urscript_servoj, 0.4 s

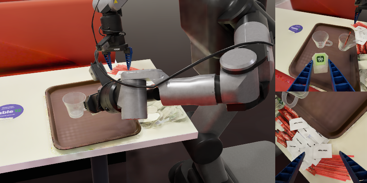R joints -59 -87 67 -112 78 -63 83, 296 -245 65, -8 30 -95, 67 -68 -27, 91. L joints -52 72 -55 -92 -44 -39 -19, 458 125 144, 30 -79 -53, -93 -36 0, 37. Camera 545 1001 739, -22 -82 -53, -97 26 0
servoj([-1.0378, -1.5125, 1.1645, -1.9511, 1.3605, -1.0948, 1.4487]) # right
rq_move(26) # right
servoj([-0.9123, 1.2552, -0.9631, -1.6006, -0.7713, -0.6828, -0.3323]) # left
rq_move(161) # left

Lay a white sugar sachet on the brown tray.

servoj([-1.0245, -1.5162, 1.1681, -1.9456, 1.3582, -1.0892, 1.4406]) # right
rq_move(73) # right
servoj([-0.9113, 1.2545, -0.9622, -1.6003, -0.7718, -0.6828, -0.3323]) # left
rq_move(188) # left
